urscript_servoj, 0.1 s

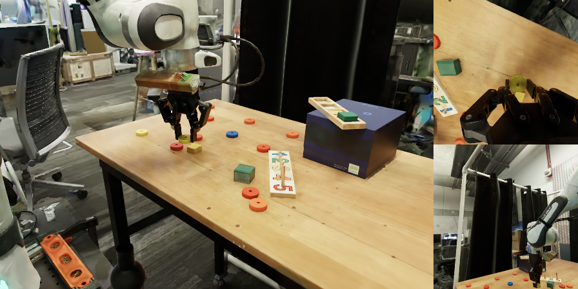R joints 9 -4 2 -144 0 142 -16, 458 88 73, 3 0 -100, -44 90 -1, 35. Camera 12 -583 397, 58 71 -40, 78 -63 0
servoj([0.1549, -0.0690, 0.0362, -2.5141, 0.0048, 2.4821, -0.2829])
rq_move(146)

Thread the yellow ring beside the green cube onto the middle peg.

servoj([0.1263, -0.0172, -0.0008, -2.4299, 0.0159, 2.4183, -0.3921])
rq_move(254)
